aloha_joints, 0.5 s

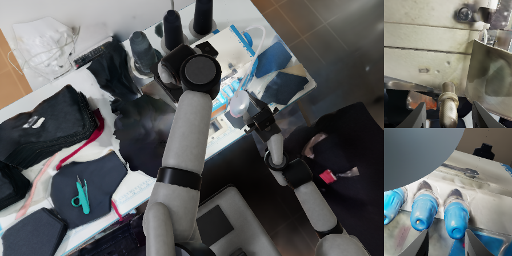R joints 40 25 20 -143 8 8 -6, 436 -291 180, 100 0 -1, 1 -97 26, 26. L joints -75 -29 -51 -28 -25 51 -84, 530 -142 243, 1 0 -100, -100 -9 -1, 34. Camera 320 -45 842, 18 -12 -98, -56 -83 0
[-1.315, -0.505, -0.888, -0.497, -0.432, 0.891, -1.471, 0.38, 0.705, 0.444, 0.341, -2.493, 0.133, 0.147, -0.113, 0.29]

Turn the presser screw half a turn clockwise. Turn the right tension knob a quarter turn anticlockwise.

[-1.310, -0.506, -0.882, -0.495, -0.442, 0.886, -1.478, 0.37, 0.674, 0.443, 0.341, -2.464, 0.137, 0.144, -0.107, 0.30]
